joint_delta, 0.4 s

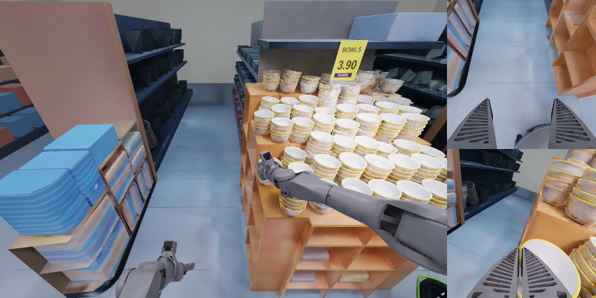R joints -4 -35 -69 -72 54 -16 -25, 815 -167 133, 89 8 -46, 24 -93 29, 5. L joints 68 -1 0 -102 0 54 0, 437 220 -130, 49 -1 -87, 0 -100 2, 119. Base. Camera 56 23 723, 84 0 -55, 1 -100 0

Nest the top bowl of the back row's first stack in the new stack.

R493521493543489526512495 L500500500500500500500499 B500500500
